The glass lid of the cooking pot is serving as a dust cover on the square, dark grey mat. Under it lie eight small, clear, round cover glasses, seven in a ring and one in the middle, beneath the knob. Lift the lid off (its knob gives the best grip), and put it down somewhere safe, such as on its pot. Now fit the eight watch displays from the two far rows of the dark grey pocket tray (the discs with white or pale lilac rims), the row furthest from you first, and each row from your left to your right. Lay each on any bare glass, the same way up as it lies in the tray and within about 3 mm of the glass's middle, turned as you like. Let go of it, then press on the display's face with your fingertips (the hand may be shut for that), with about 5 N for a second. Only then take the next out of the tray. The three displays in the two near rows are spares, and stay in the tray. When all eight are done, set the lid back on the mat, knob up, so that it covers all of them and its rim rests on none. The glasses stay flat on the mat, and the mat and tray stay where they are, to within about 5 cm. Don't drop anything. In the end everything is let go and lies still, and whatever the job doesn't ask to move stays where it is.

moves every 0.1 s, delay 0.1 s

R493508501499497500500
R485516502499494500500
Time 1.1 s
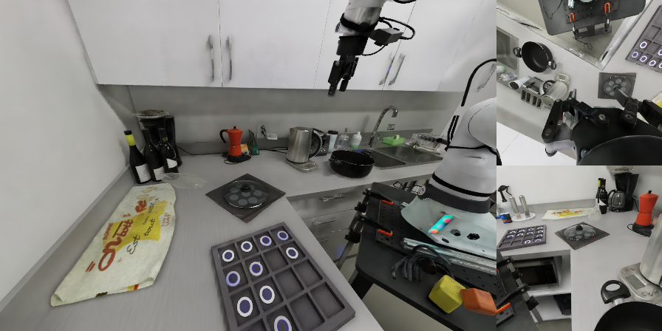C528 R572512401506598520426518435088e667442320

R469534503498488500500
R455549504496483499500
R444563505495478499500
R436571507494476498500
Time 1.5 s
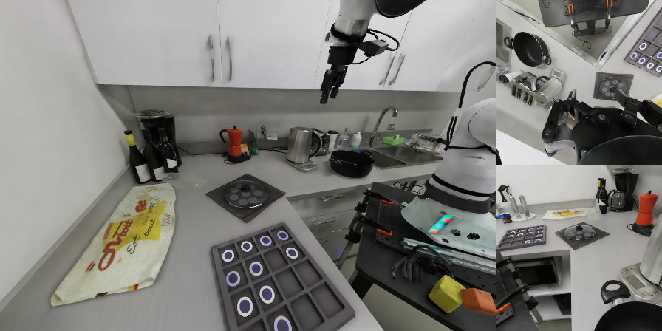C528 R562522401504598519436517425088e660440326

R432574508494475498500
R430574508494474498500
R428572510494473498500
R426571511494473498500
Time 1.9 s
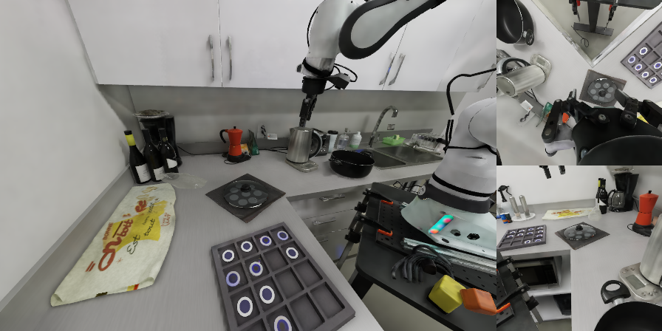C528 R545544402501599514456513411088e643438340

R425571512494473498500
R424571513494473498500
R424572513495473499500
R423573513495473499500
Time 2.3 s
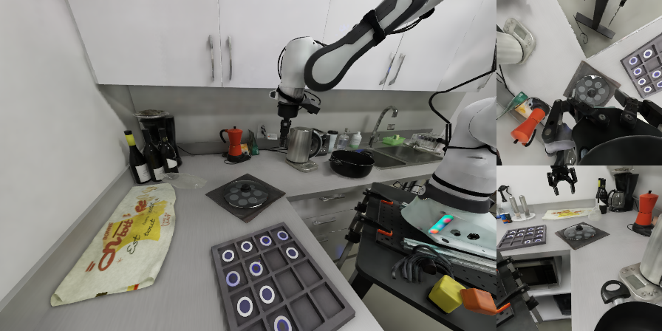C528 R528562403500600508477508403088e624442353

R424572514495474499500
R425570514496474499500
R433560514497477499500
R442551513497480500500
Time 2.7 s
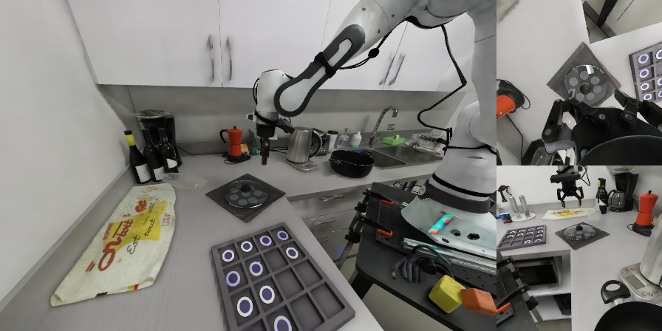C528 R507585405500600502505502400088e602456367

R455537511498485500500
R466525509499489500500
R476514508500492500500
R484507506500494499500
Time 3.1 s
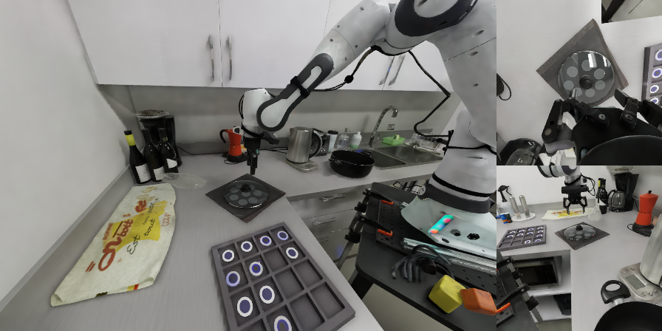C528 R498595407499600499515499401088e593466373

R490502504501495499500
R494499503501496499500
R497498503501497499500
R499498502
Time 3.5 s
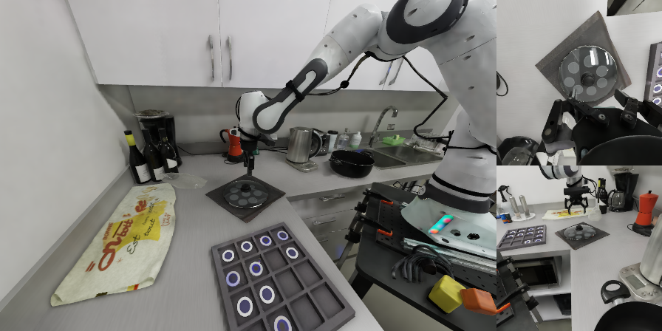C528 R495597408499600499518499402088e591469375

R499498502
R500499502
R500499502
hold
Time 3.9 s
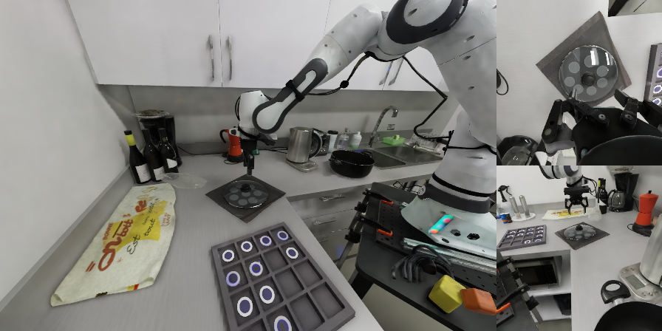C528 R494596408499600500519500402088e591470375

hold
hold
hold
hold
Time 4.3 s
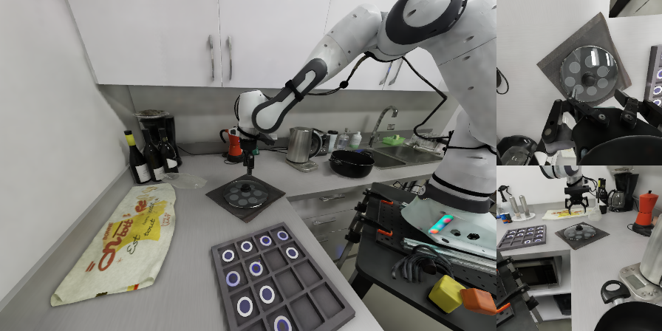C528 R494597408500600500520500402088e591470375

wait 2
R499509501500500500481
R497518501500500500481
R495535502500500500483
R493549503500501500493
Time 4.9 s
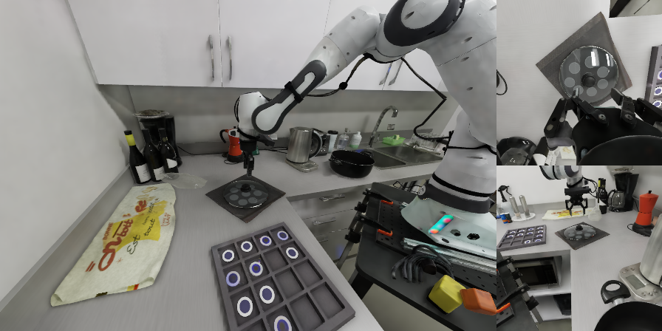C528 R495599408501600500520499402072e590472375

R491552504
R491550505
R491538505
R492527505502501502500
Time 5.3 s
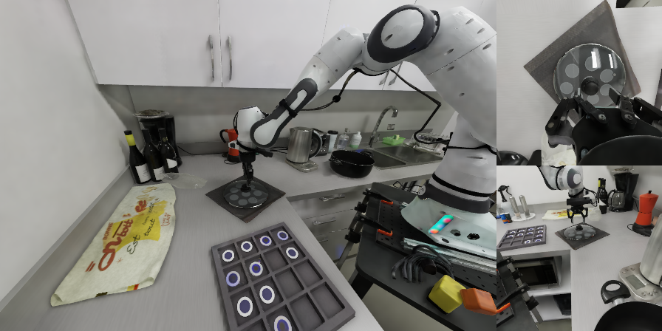C528 R495613408502600498521497402068e586479378

R492516505502501502500
R493510504503501502500
R493505504503501502500
R495503504503501502500
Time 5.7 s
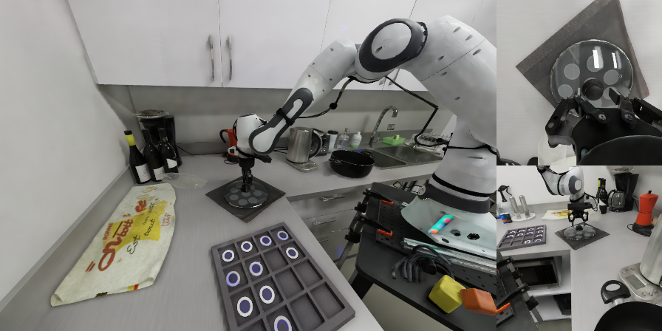C528 R494618408502600498521497402068e584484379

R497499503502502502500
R500497502502502502500
R500497502502502502460
R501497502502502502460
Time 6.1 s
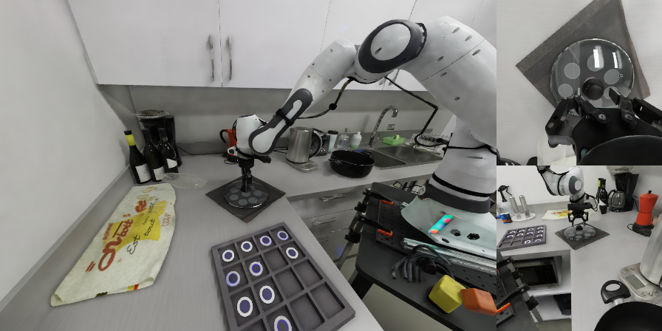C528 R493618408502600498522497402066e583484379

R501497502502502502460
R501497502502502502460
R501497502502502502460
R501497500502502502460
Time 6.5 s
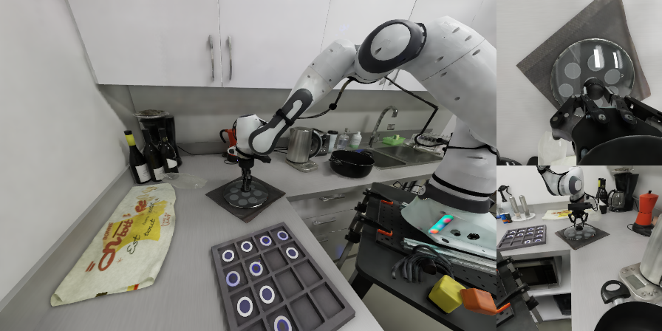C528 R493618408502600498522498402044e583484379

R501497500502502502460
R501497500502502502460
R501497500502502502490
R501497501
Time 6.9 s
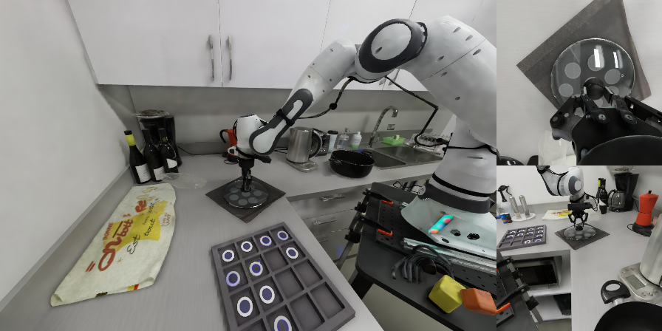C528 R493618408501600499521499402044e583484379

R501498501
R501498501
R502491500
R504483499
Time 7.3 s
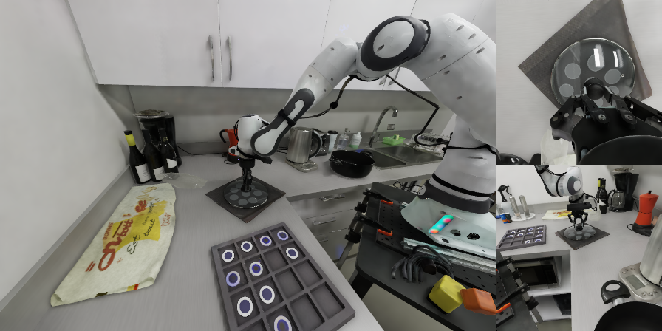C528 R494618408500600500520500402044e584483378

R504468499500502500490
R503453499499503499490
R520448512499507500490
R538448524499510499490
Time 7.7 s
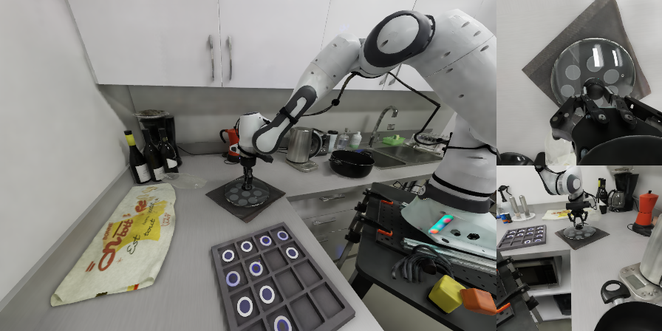C528 R494615409499600501516501401044e585479378

R562460536498513499490
R577472544497513498490
R583481546497513499490
R582486545497513500490
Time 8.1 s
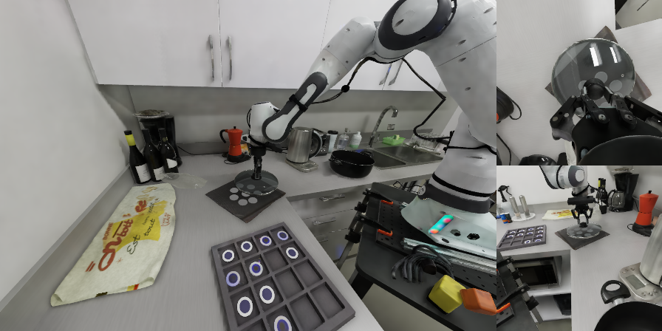C528 R513607423501600502499502400044e595469380

R578486542497512501490
R574485540498511502490
R571484541498510502490
R569484542498510503490
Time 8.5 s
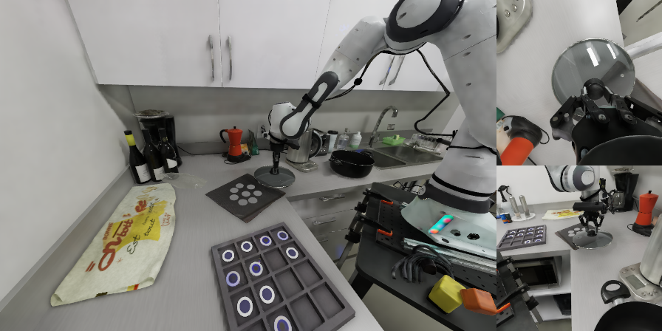C528 R538608438502600501482502402044e604464384

R557497535498507502490
R544510528498505503490
R523519514
R505525505498498503490
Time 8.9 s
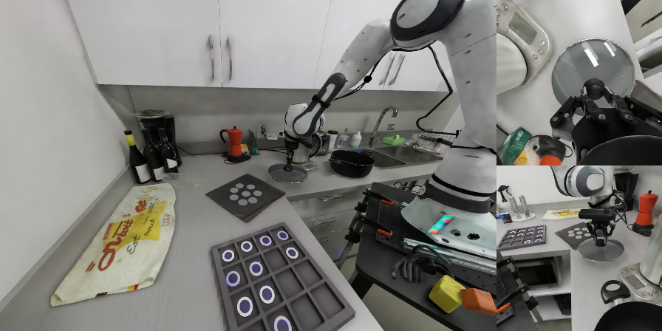C528 R558611449502600501471502404044e610463388

R492522500498496502490
R486518500498495502490
R486511503499495502490
R485505506499496502490
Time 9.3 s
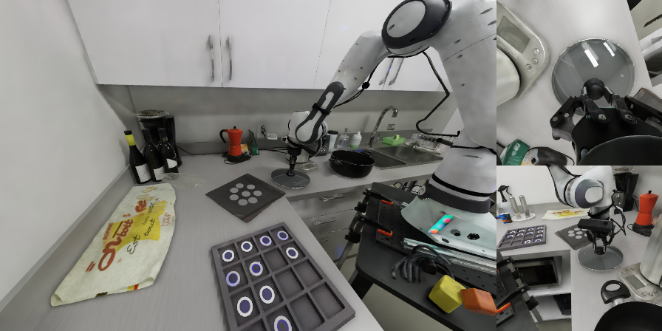C528 R559618447502600500471501404044e609466391

R486500508499496502490
R486500507499496502490
R486500507499496502490
R486500507499496502490
R486500507499496502490
R487500506499496501490
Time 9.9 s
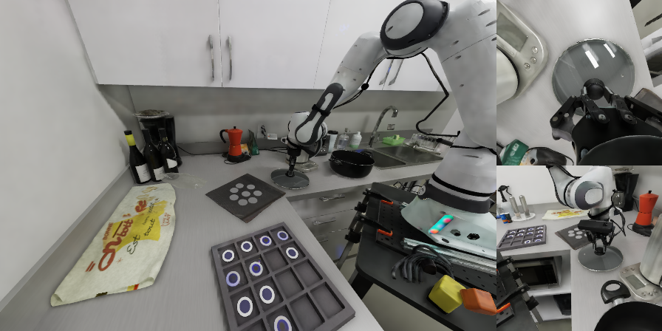C528 R559619447501600501472501404044e609467391

R490500504499497501490
R495500502
hold
R502500498
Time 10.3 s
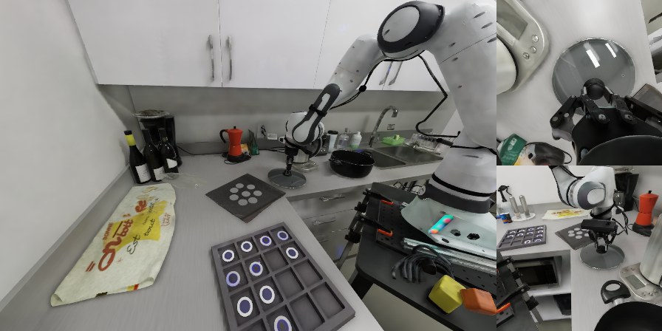C528 R555619449499600501475500403044e608468392

R503500498
R504500497
R504500497
R504500497
R504500497
R504500497
R503500497
R503500497
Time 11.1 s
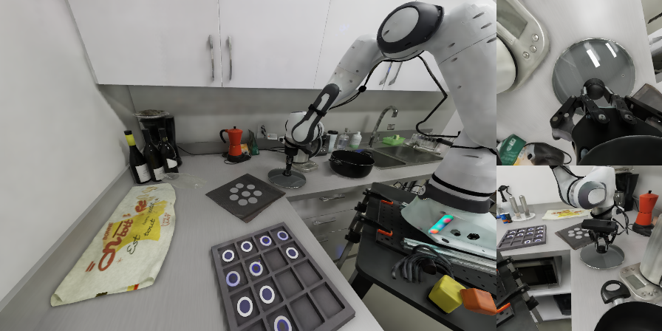C528 R555619449499600500475500403044e608468393

R503500497499500499519
R503500498500500499519
R502500498500500500519
R500500499500500500513
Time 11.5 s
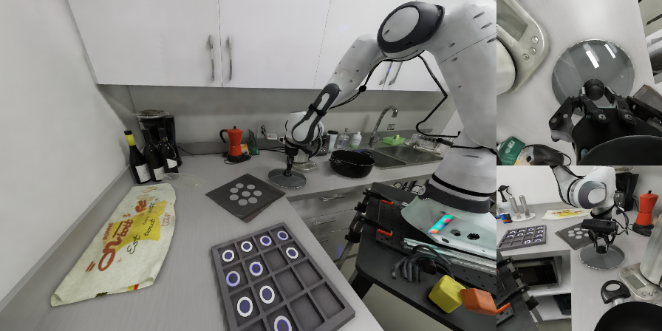C528 R556619449500600499475499403055e608468393

hold
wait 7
R500490501
R500481501
R497470491501500501474
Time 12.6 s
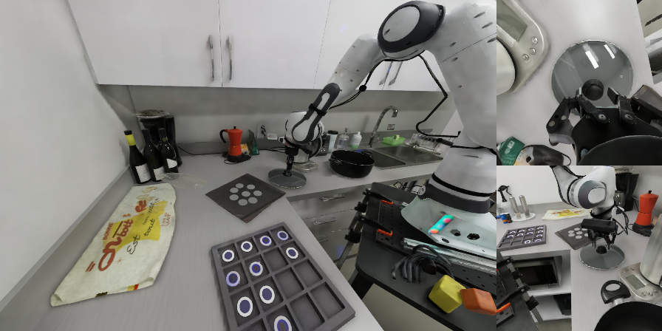C528 R556618449500600499475499403063e609467391

R495462480500500500474
R488470453500501500476
R482479431499502499486
R477490413500503499500
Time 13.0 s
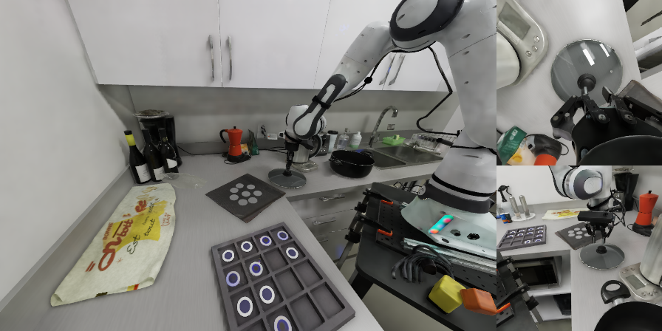C528 R552609441499600500475499403036e610461386

R474496406
R473497407501503500500
R474497411502503500500
R474497415502503500500
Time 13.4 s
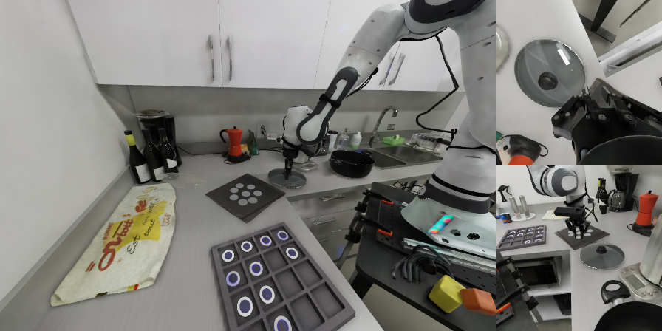C528 R544609415500600498475498403036e607457376

R474497417502503501500
R473498417502502501500
R472499418503502501500
R471499418503503501500
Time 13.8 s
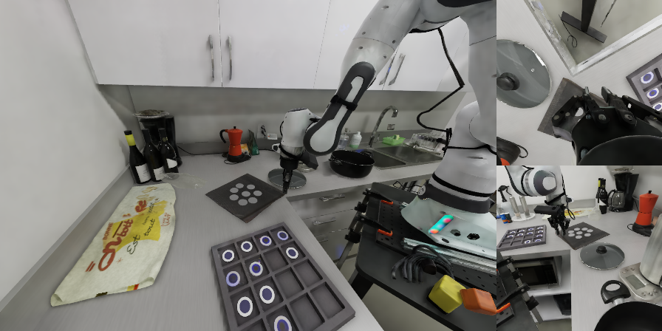C528 R537609387501600498473498404036e603454365

R470500418503503501500
R469501418502503501500
R468502418502503501500
R466503419502503501500
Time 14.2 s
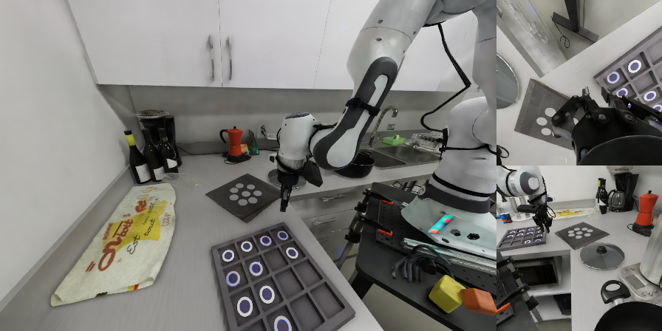C528 R529609357501600498472499404036e598454353

R464505419502502501500
R462508418
R462511417502502499500
R461513417502503499500
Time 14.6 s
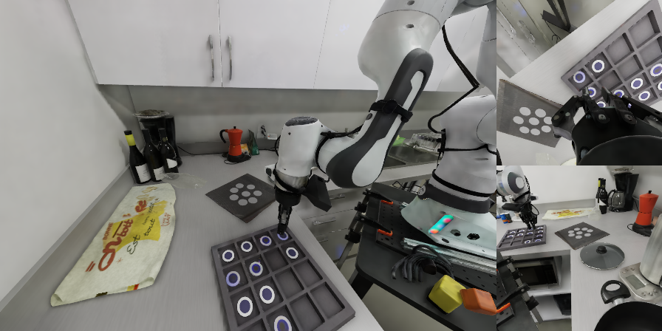C528 R521608331499600498471498404036e595456343

R460514416502503499500
R459515416502503499500
R459515416502503499500
R459516418502503499500
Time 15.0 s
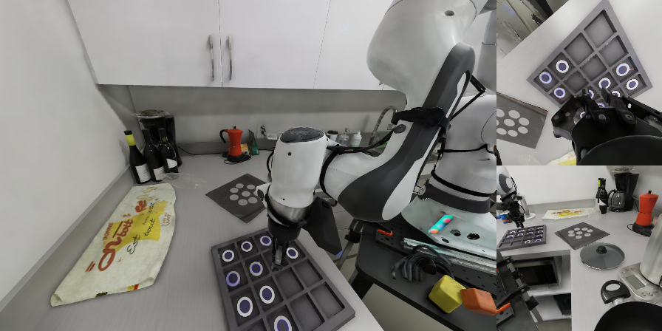C528 R513609304499600498470498405036e590461333

R460516420502503499500
R465523435502502499500
R469530448502502499500
R476536468503502499500
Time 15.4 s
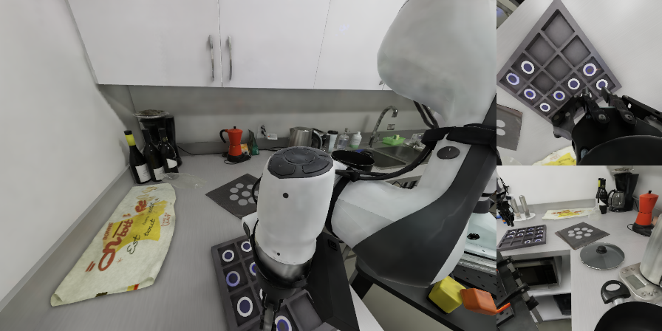C528 R505610282499600498469497405036e585469324

R480539483503502499500
R484535494503502500500
R487530499503502500500
R488524501503501501500
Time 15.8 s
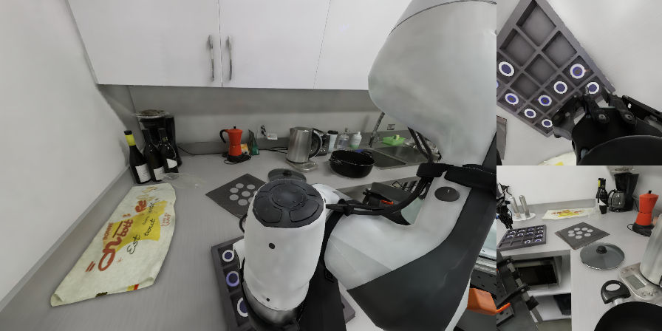C528 R503618278501600497468498405036e581475321

R489519500503501501500
R490515499503501501500
R491513499503501501500
R491511500503501501500
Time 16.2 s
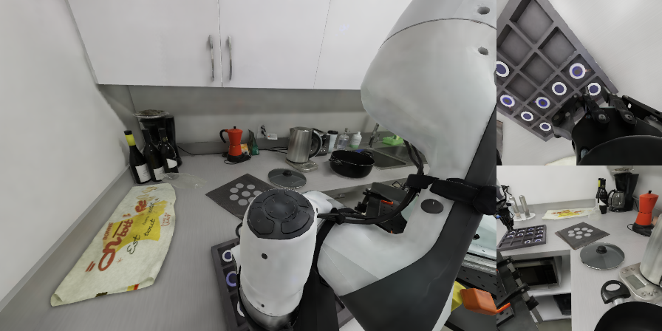C528 R503620278501600498468498405036e579478320

R492510500503501501500
R492510501503501501500
R494510500
R496508500
